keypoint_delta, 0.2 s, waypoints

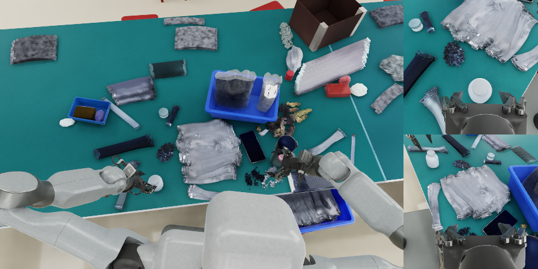R 301 1156 460, -51 79 34, 35 -17 92, 89. L -204 1273 418, 33 88 33, 70 0 -71, 81. Camera 1384, 2 89 45, 100 -2 0

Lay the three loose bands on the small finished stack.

R456527504517508469495520478 L500500500503500497497500504
